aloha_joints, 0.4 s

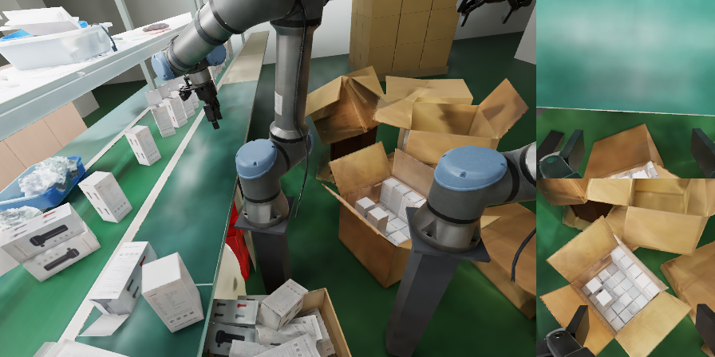R joints -73 -53 -111 -77 82 15, 367 -312 1174, 50 1 -87, -1 -100 -2, 87. L joints -26 -80 -122 -73 86 -44, 298 515 907, 3 -11 -99, 95 30 -1, 87. Camera -565 2 1326, 75 30 -59, 27 -95 -13
[-0.449, -1.404, -2.124, -1.271, 1.502, -0.769, 1.00, -1.271, -0.920, -1.940, -1.348, 1.435, 0.267, 1.00]

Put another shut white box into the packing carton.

[-0.077, -1.052, -2.188, -1.550, 1.508, -0.769, 1.00, -1.271, -0.920, -1.940, -1.348, 1.435, 0.267, 1.00]
